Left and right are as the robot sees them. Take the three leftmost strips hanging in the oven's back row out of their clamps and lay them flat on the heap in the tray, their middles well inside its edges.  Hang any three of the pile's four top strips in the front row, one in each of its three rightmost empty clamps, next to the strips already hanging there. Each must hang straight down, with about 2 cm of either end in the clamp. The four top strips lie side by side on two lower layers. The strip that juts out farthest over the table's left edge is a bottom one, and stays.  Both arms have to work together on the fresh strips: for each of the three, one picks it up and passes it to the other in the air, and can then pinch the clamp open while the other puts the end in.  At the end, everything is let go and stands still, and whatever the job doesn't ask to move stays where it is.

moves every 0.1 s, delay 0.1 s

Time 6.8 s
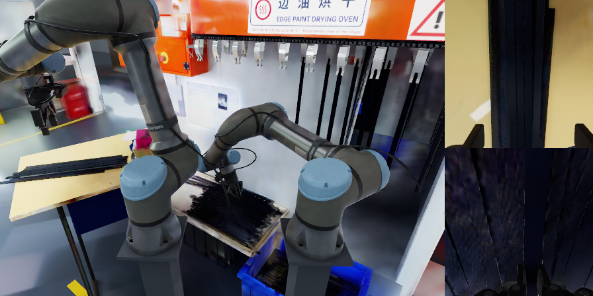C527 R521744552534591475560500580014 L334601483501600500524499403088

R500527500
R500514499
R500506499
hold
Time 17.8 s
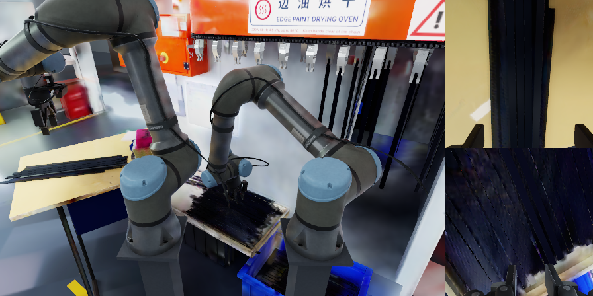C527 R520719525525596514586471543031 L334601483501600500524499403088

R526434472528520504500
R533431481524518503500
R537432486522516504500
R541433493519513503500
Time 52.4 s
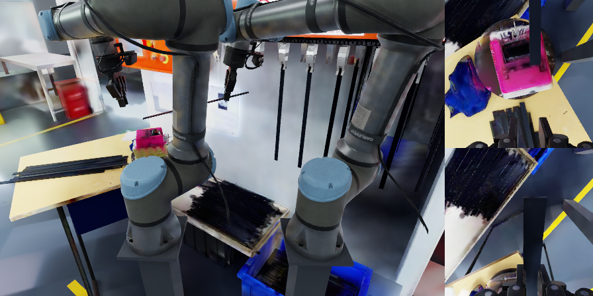C527 R506573490481598503507505400014 L404577489512599500504500400024

R548505506514484473490 L425505494499493504500
R534508516515483471490 L425505494500493504500
R526510523514484471490 L425505494500493504500
R517512528514484471490 L426505494500493504500
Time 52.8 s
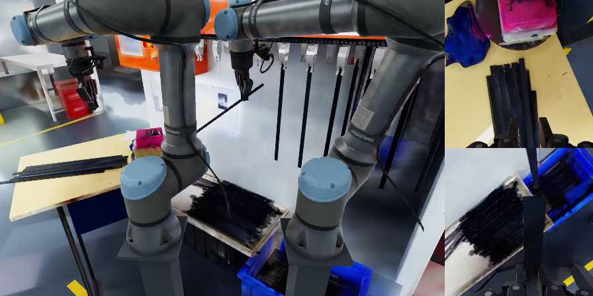C527 R522574493513597521530516406014 L376579487507600500513499401024

R517512528514484471490 L426504494499493504500
R516511528514483471490 L431504494499493504500
R516509528514483471490 L436504495499494503500
R517503529514483471490 L455504497500496502500
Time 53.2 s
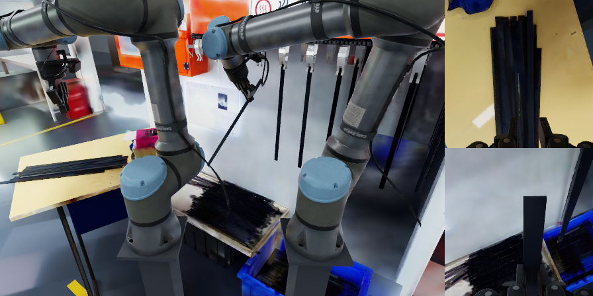C527 R528578503540581543555516418014 L350581485502600500522499402024

R518498530514484471490 L469502498500497502500
R518491530513485473490 L487501499
R517488528512486475490 L494500499
R512490520509490482490
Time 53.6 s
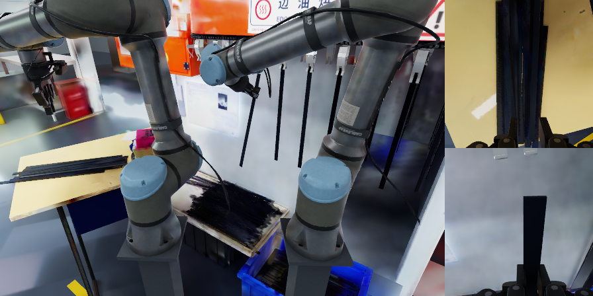C527 R534576514553555565574506434014 L340581484500600500525500403024

R509494513506493488490
R504498506502497495490
R502500502
hold
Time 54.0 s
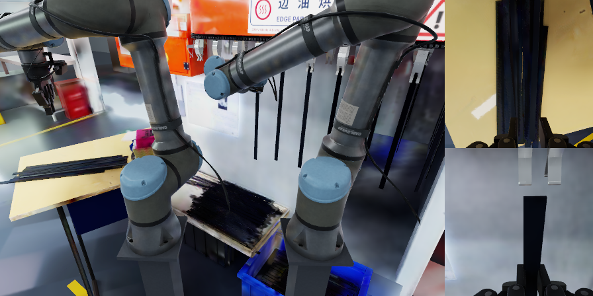C527 R537574519554542573580500440014 L340582484500600500525500403024

hold
hold
hold
R501497500
R502494500
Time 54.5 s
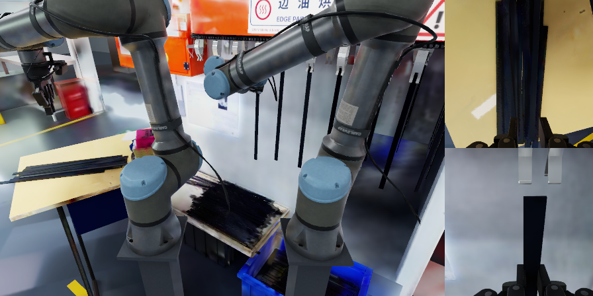C527 R537574519554542573580500440014 L340582484500600500525500403024

R501489500
R501488500
R501487500
R501488500
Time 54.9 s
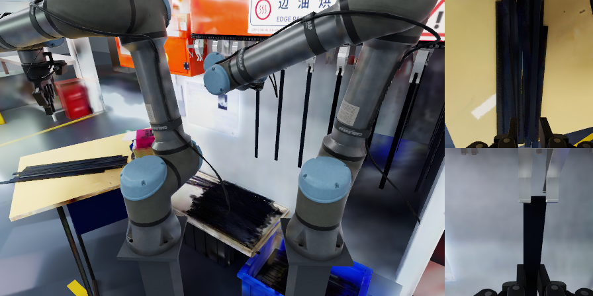C527 R537570519554542572580499440014 L340581484500600500525500403024

R501489500
R500491500
R501494500
R500495501
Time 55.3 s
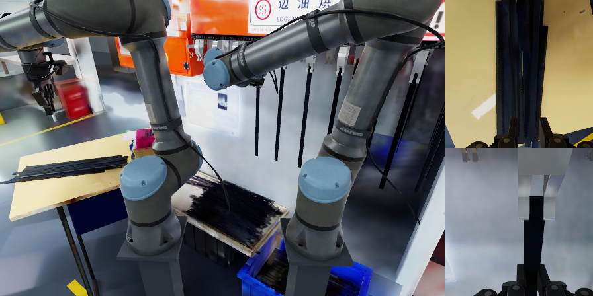C527 R537568519554543572580499440014 L340581484500600500525500403024

R501497500
R500498500
hold
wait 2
R500499500500500500521
